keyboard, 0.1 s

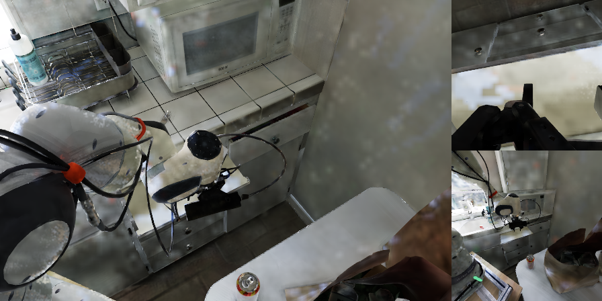R -80 854 530, -12 96 25, -95 -4 -29, 56. Camera 880, 0 78 63, 100 0 0

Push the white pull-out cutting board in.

> d3 f13 s4 i1 q2 x1
